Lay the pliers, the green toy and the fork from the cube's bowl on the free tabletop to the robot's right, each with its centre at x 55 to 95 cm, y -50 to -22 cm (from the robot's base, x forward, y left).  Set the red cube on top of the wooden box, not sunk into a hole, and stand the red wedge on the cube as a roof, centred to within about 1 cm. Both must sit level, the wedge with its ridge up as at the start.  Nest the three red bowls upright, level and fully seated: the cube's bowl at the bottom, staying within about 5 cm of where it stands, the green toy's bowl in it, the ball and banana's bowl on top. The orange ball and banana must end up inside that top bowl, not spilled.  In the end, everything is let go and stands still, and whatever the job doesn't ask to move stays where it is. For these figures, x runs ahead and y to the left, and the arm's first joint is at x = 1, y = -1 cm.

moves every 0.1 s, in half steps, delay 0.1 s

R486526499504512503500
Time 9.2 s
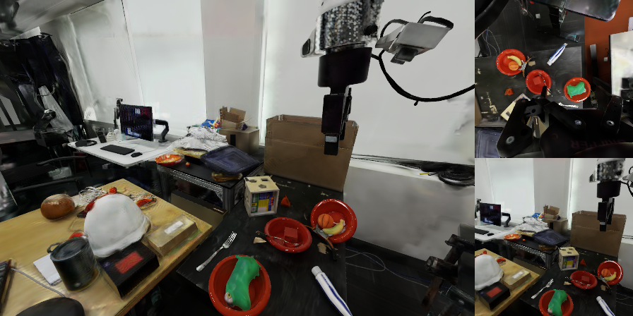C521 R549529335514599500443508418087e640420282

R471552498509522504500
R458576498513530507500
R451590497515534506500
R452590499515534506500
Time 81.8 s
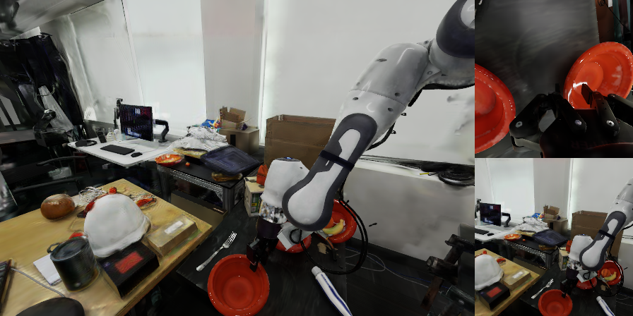C521 R517631348481596482428474436045e600481338

R495506507
R497504506503500501460
R499504503502500499460
R500504500502500499460
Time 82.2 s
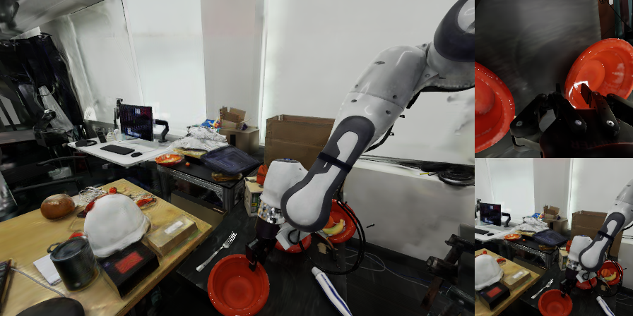C521 R516631349480597483428474436043e599482338

R502502499500500500467
R502502499500500500477
R502500499500500500481
R502500499500500500481
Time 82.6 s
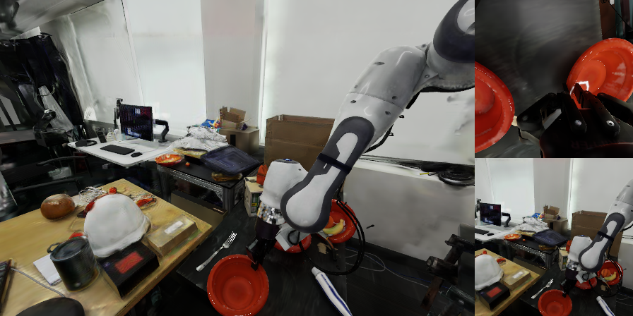C521 R516632349481597483428474436018e599482338

R502500499500500500481
hold
hold
hold
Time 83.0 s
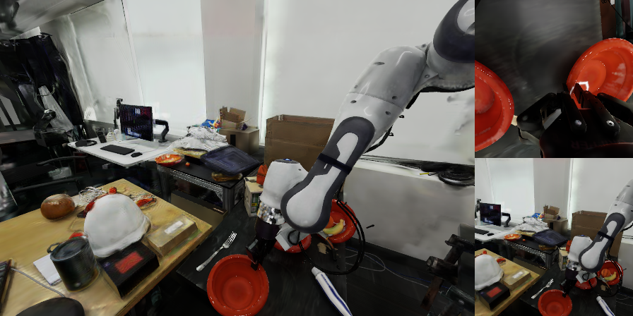C521 R516632349480597483428474435018e599482338

hold
R505482497
R509464495
R509438495
R511414494
R511386492
R517368489
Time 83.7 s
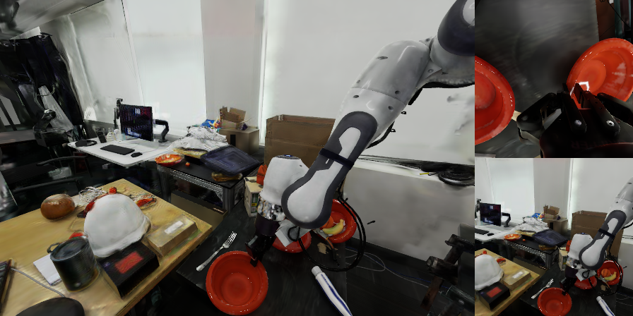C521 R515629350480597484428474436018e600480338

R522378486
R527392483496500493490
R529426482496500493490
R526452481496500493490
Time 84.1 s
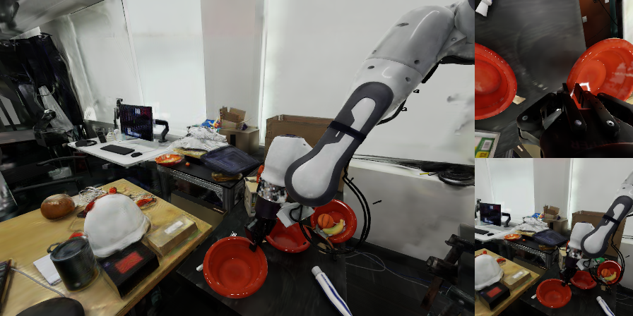C521 R514613351478596485428474436018e604468336

R524472482494500494490
R520480482495500496490
R516480484495500496490
R513480486
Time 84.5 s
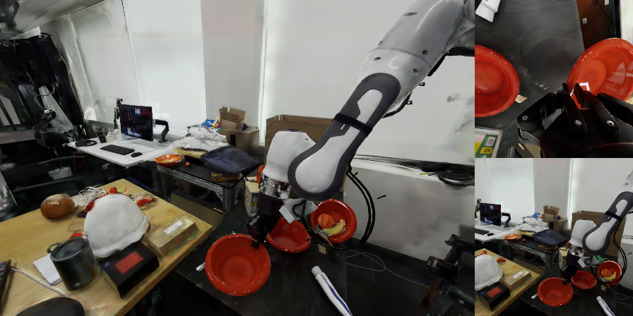C521 R516611350479597485428474435018e605465335

R510480490
R508482493
R505488497
R504496498
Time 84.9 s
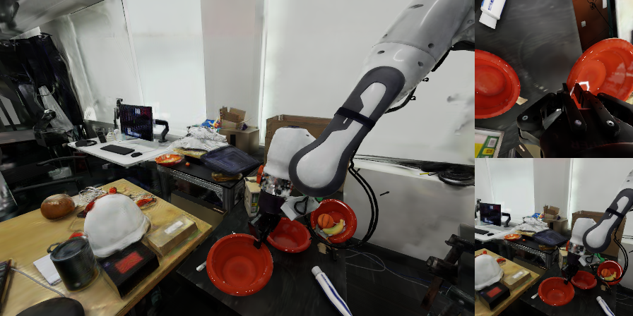C521 R517608349480597483427474436018e606463335

hold
R500506500
R498506501
R496504502
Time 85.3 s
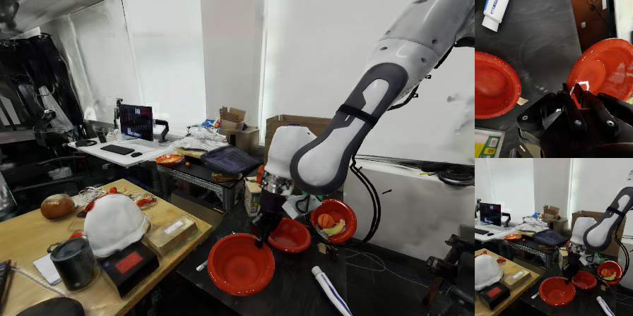C521 R518608348481597483427475436018e607462334

R495504503
R495504503
R495504503
R495504503
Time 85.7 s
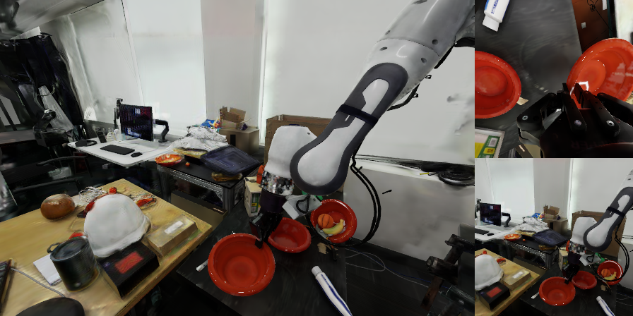C521 R518608348481597483428474436018e607462334

R495504503
R514506522
R535508543
R553510562
R565510569
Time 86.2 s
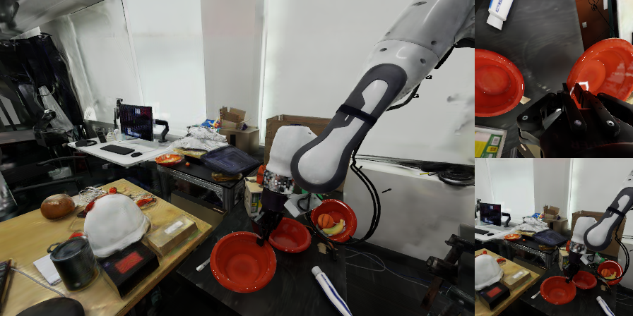C521 R520608352481597483428474436018e608462336

R569510567
R569508560496500502490
R568506556
R565504556
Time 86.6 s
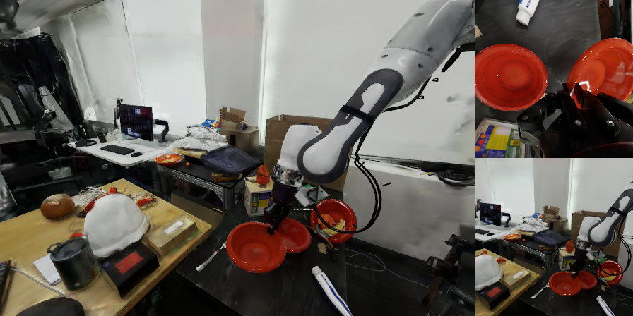C521 R529609363480597484427474436018e614463340

R565502556
R565502556
R563502557
R562504559496498502490
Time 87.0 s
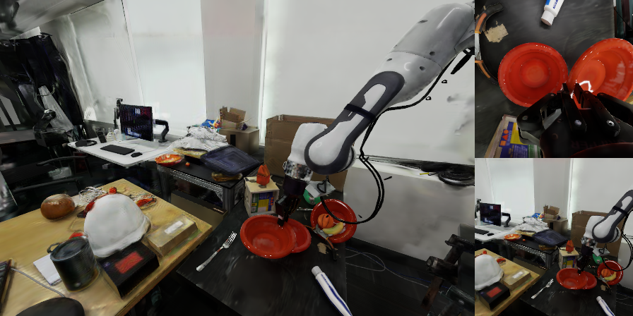C521 R541610374479596483427473437018e623463345

R561508562
R558510564
R556516565
R554518566
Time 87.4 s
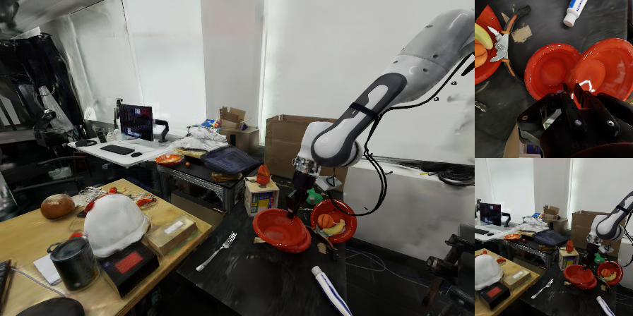C521 R552611384479596483428472437018e630464348

R541518553
R537522551
R536528549498498501490
R529544541
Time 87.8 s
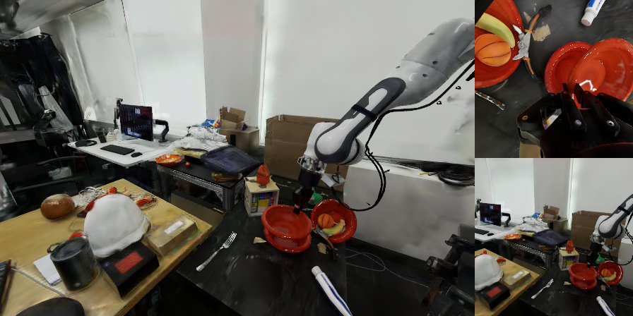C521 R560613392478596482428472437018e636467350

R525554534
R515550524
R506550515
R502544512
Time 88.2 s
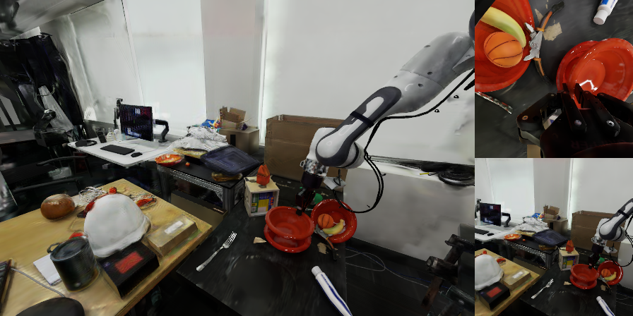C521 R564619396477595481428470437018e638472353

R501540511
R501536511
R502530512
R501528513505496497490
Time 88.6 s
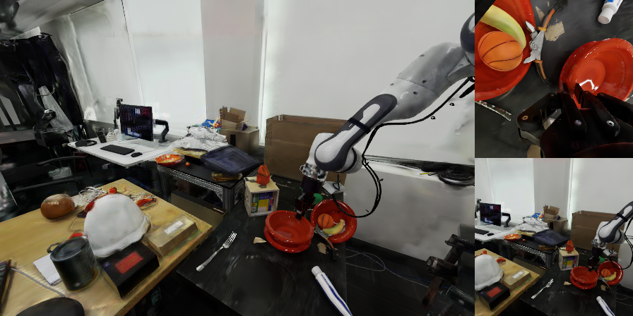C521 R565623396476595479428469438018e638476354

R501528513505496497490
R500528512505498497490
R500530512505498497490
R500526512505498497490
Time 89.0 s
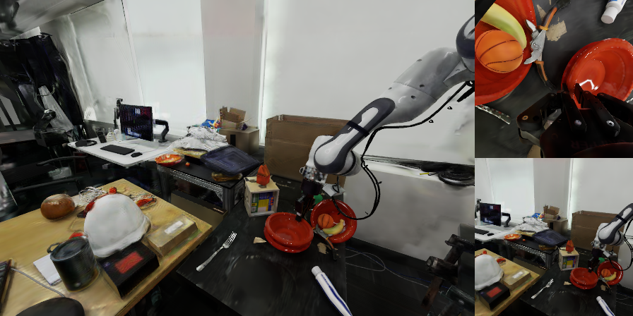C521 R565626396476595479428468438018e638478355

R499520514507498496490
R499514514507498496490
R499512514507498496490
R499510514507498496490
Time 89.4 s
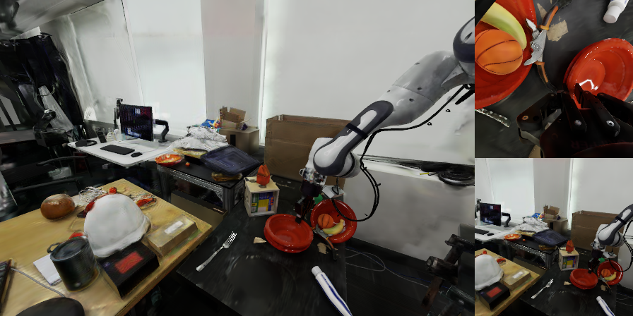C521 R565627396476595478428468438018e637480356

R501510513507498496524
R499510510505500497524
R498506505504502498524
R499504503502502499515
